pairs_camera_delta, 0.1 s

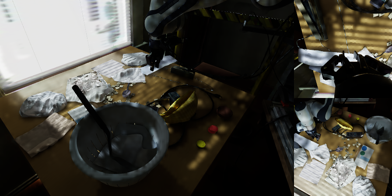R 42 -170 963, -4 77 64, -64 47 -61, 43. Camera 534, 2 -77 -64

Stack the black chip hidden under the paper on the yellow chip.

position x=-3 y=+7 z=+5 rotation rx=-0.3 ry=+1.8 rz=+0.0
